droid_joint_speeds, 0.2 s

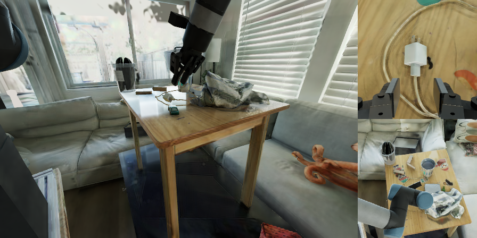R joints -212 -75 116 -113 -66 -130, 487 -28 89, -3 50 -87, 100 7 0, 34. Camera 172 -365 139, 62 68 -39, 74 -68 -1

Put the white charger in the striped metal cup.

[0.08, 0.21, 0.16, -0.40, 0.03, 0.08, 0.60]
